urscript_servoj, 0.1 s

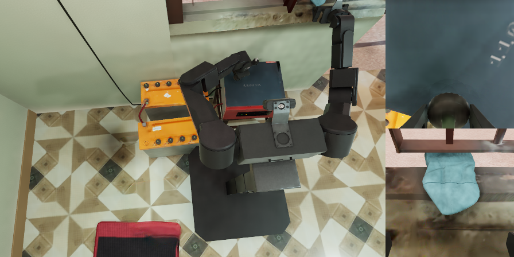R joints -47 35 11 -76 -37 -1 57, 647 -401 938, 89 0 -47, 0 -100 1, 99. L joints 60 -9 -82 67 59 -13 -80, 472 -9 670, 2 0 -100, -94 -33 -1, 35. Camera -165 293 1837, 29 -2 -96, -8 -100 0
servoj([-0.8213, 0.6185, 0.1957, -1.3230, -0.6393, -0.0128, 0.9936]) # right
rq_move(3) # right
servoj([1.0554, -0.1654, -1.4300, 1.1695, 1.0321, -0.2347, -1.4024]) # left
rq_move(165) # left

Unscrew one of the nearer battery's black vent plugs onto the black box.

rq_move(1) # right
servoj([1.0836, -0.0983, -1.4805, 1.0720, 1.0788, -0.2446, -1.3629]) # left
rq_move(174) # left
